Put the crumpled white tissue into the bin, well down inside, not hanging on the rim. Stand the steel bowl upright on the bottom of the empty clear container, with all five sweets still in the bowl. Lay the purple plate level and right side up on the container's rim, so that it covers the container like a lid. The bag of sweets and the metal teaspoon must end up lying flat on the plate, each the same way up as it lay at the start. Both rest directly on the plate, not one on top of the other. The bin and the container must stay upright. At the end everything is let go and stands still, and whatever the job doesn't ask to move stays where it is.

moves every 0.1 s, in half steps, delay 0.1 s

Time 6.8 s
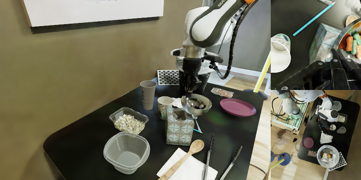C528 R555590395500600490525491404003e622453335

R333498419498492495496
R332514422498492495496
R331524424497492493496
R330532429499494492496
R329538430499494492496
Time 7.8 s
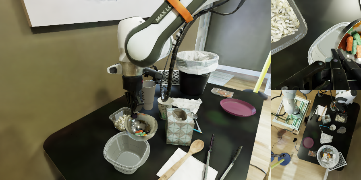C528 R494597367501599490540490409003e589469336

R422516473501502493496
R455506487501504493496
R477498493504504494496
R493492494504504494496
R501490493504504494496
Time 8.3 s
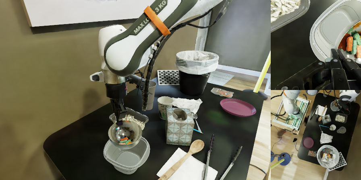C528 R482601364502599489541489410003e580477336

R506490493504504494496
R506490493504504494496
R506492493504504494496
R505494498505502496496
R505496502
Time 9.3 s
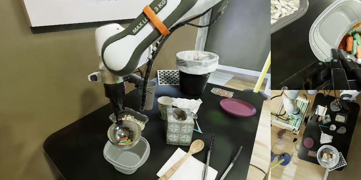C528 R482600363504599491539490409003e579478335

R501498497
R501498497
R501498497
R501498497
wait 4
R506516504500506500496
R509530511500514500496
R507564510500516500496
R503594512498516501496
R493618510499512503496
R486630508500508504496
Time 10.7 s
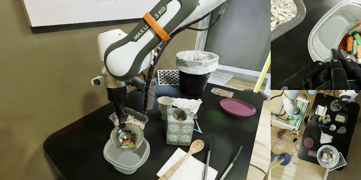C528 R485606363506599490535489407003e578479336

R482616508499508507496
R478598505499506507496
R476572504497506508496
R473552503497506508496
R471534504497504508496
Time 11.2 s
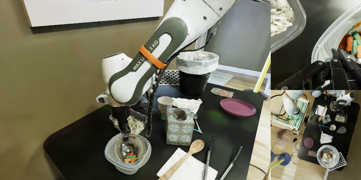C528 R486623364507599491534489406003e573487337

R472524506497504508496
R472518506497504508496
R475516507497504508496
R475516507497504508514
R476516506497504508507
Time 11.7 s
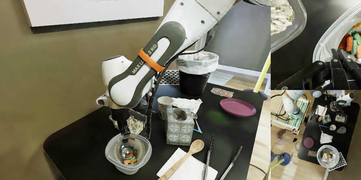C528 R486625364507599491533490406004e572488337

R480516504496504506507
R486514504
R493512503
R496508502
hold
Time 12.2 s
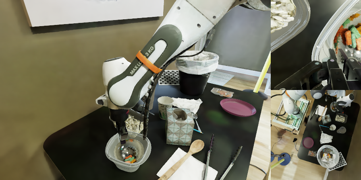C528 R483627364504599489531489406011e571490339

hold
R502496499
R502496499
R502496499
R502496499
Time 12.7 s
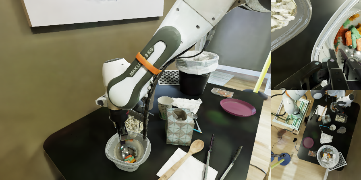C528 R483627364503599489532489406011e571491339

R502474499
R502452499
R504426498
R507404497
R535408509500512496500
R558418522502524495500
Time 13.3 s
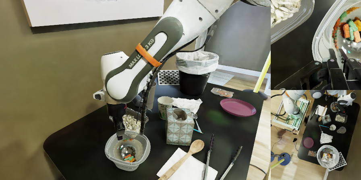C528 R480621365501599490532490406011e572488339

R606434551503538492529
R644444572503550492529
R670448591504556494526
R680448599505560496516
R686450599504560498507
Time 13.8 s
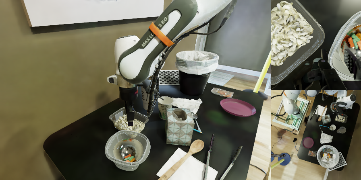C528 R494610379500600492511492401036e582477339

R685454595504560498500
R681460592504560498500
R677466592504562498500
R670476593504562498500
R667482594504564498500
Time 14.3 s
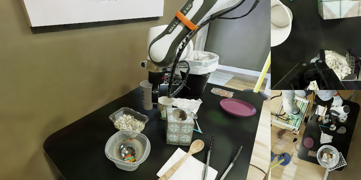C528 R522604400499600495480495402040e595466342

R661496597504564498500
R656506599504562498500
R644526602504558498500
R634542604503556497500
R613556596503548497500
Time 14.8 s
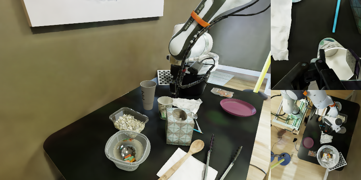C528 R553605424499600498444498417040e603464348

R592566588503538497500
R561560569503528497500
R537550554501518497500
R515532533501510497500
R501516517
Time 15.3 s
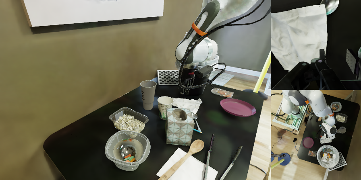C528 R569614438500600500428500430040e601469357

R497506508
R496502502
R498500501
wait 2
R498518501
R499534503
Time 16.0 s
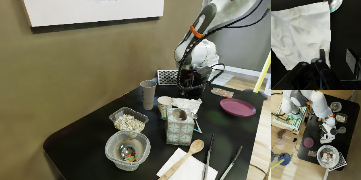C528 R569615439500600500428500431040e600471358

R500566504
R501590506
R502604505
R503610507
R501594508
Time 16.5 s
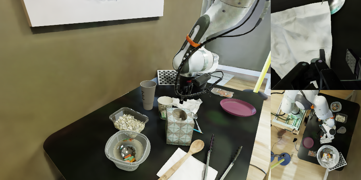C528 R569625438500600500426500432040e597476363

R500574509
R498552510
R498538510
R498520510
R499510507
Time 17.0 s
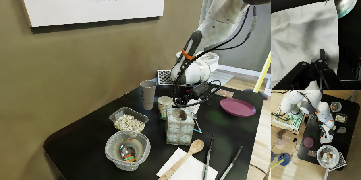C528 R569640439501600499426500432040e593486369

R501508506
R502508504
R502508504500496500460
R502508504500496500460
R501508502500498500463
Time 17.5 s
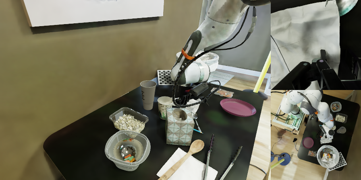C528 R569640440500600500427500432032e593486369

R500510496498498501473
R499510492497500499483
R507512490497500499491
R507510490497500499491
R507508490497500499491
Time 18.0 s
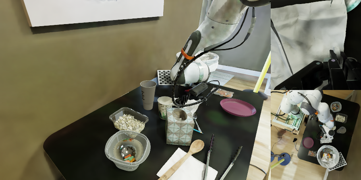C528 R568640441499600500427500431009e593486370

R508506492
R508506492
R506506493
R506506493
R506506493
R506506493
R506506493
R506504493
R506504493
R506504493
R506504493
R509484496
R513462501
R519430504
R524396509
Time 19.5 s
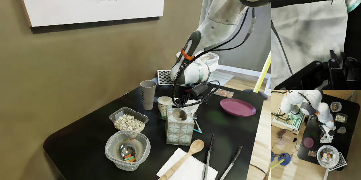C528 R568640441499600500427500432009e593486370

R524366509
R518346505
R512338497
R507340490
R506344484
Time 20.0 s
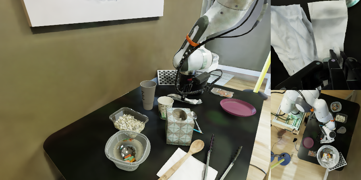C528 R571623446499600500428499431009e599477365

R506348484
R507344486
R508340488498506496491
R509318496498506496491
R508298503499506498491
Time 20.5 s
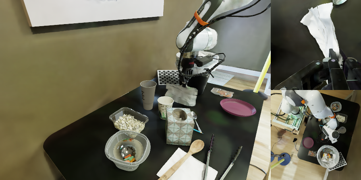C528 R571600447499600500429499430009e606466357

R510284517
R516278526499506498491
R525280537500506496491
R534288546501506493491
R543298562504506489491
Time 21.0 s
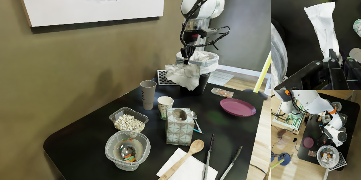C528 R571566453498600500429498429009e616459350

R552306573506508489491
R564318590507508486491
R573328601507506486491
R587356621508504483491
R598380636509504481491
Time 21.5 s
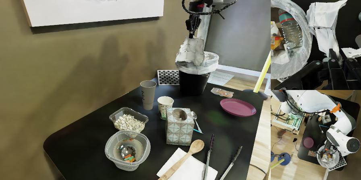C528 R578536466500600503428502431009e619458350

R595438635510504478491
R588484629510504478491
R572554604511502480491
R558602581510502483491
R539622553510502487491
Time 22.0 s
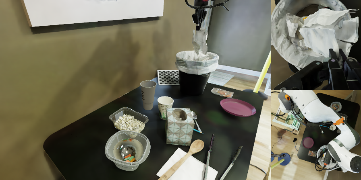C528 R595531490510599510428514432009e615468365

R529624531509502490491
R526596515508502494491
R525568506507502497491
R535556515506502499491
R545556528
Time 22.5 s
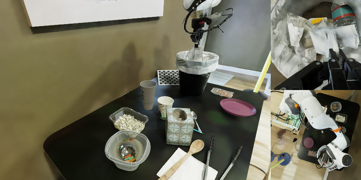C528 R600557497515598512429519432009e611475372

R563578548
R575600565
R572602569
R564592570
R540558561
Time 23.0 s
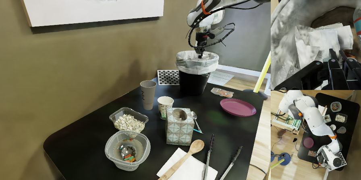C528 R613578503515598511428519433009e612482379

R524530553
R505496541506498499491
R501480532506500499491
R498472525506500499527
R496470521506500499527
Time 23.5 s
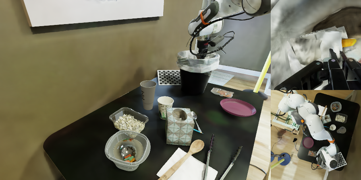C528 R618588508515598511429519432009e614490385

R497468519506500499527
R497468519506500499517
R496470515504500500507
R500478509
R503488501
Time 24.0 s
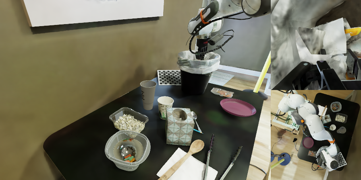C528 R617586511515598514429520432036e614491386

R504496494
R502500490
R502500490
R502500490
R502500490
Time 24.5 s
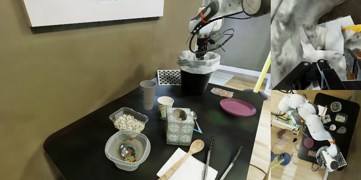C528 R617585512514598515429521433036e614491386

R500500491
R501500493
R501498493
R500498496
R500498496
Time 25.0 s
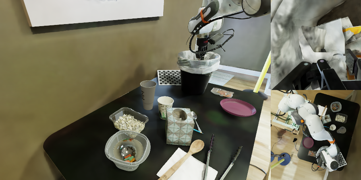C528 R617585511515598514429520432036e614491386

R500498496
R500498496
R501498497
hold
hold
hold
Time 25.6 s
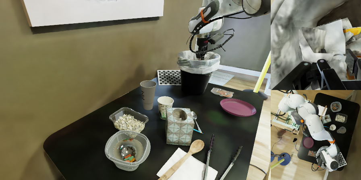C528 R617585511515598513429520432036e614490386

R494478496
R491456495
R497436488503500501500
R501424482502500504500
R537418460503496512540
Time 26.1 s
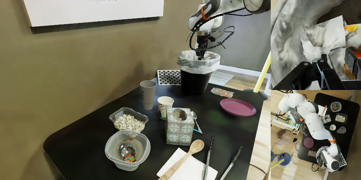C528 R616579511515598514429521432036e615487383

R570416440503494516540
R609430416505488522540
R634444403509484529540
R642488397511482535532
R642524397513480538522
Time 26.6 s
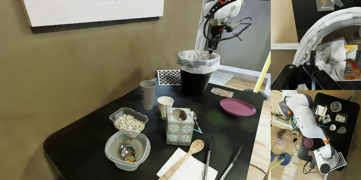C528 R630566502509598515429517432067e621473375

R617578413514480537513
R594618432515480535500
R569650458516482530500
R555668480515484524500
R547678501515488519500
